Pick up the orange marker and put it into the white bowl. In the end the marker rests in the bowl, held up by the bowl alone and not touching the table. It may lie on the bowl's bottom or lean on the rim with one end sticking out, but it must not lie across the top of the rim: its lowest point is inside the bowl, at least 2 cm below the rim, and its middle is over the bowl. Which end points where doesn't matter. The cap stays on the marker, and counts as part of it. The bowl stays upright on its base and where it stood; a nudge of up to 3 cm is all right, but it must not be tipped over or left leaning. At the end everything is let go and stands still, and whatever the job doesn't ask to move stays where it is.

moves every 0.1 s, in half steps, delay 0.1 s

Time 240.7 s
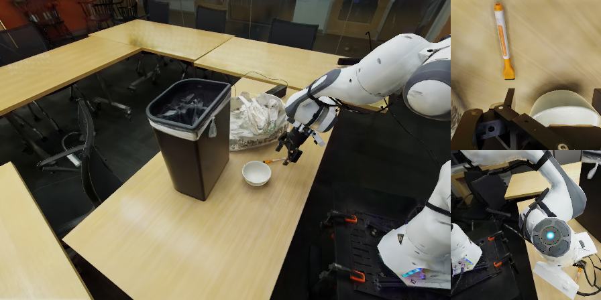C545 R565692425457590490520498402084e612552349

R495552559502494509500
R492546552501496507500
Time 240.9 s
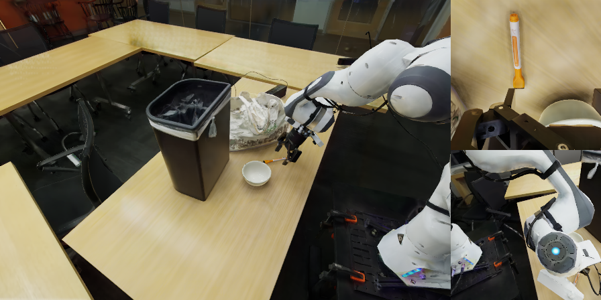C545 R566697429457590490521499402084e610556353

R488540544501496507500
R488534539501498507500
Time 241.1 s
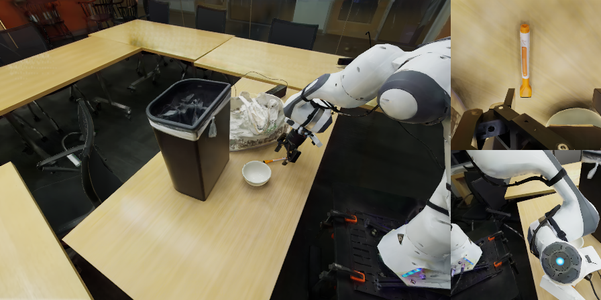C545 R566700431457589489522499402084e608559356

R490528535501498507500
R489522530501498507500
